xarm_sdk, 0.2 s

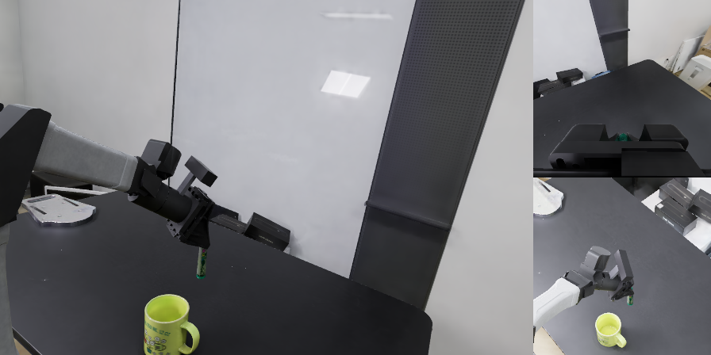R 422 25 205, 75 -38 -53, -48 -87 -6, 14. Camera -99 -365 559, 86 43 -28, 48 -87 14
arm.set_servo_cartesian([421.5, 24.9, 204.6, -174.0, -57.6, -34.0])
arm.set_gripper_position(163)

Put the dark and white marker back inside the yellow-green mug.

arm.set_servo_cartesian([369.1, 25.3, 195.5, -179.5, -55.1, -22.1])
arm.set_gripper_position(0)
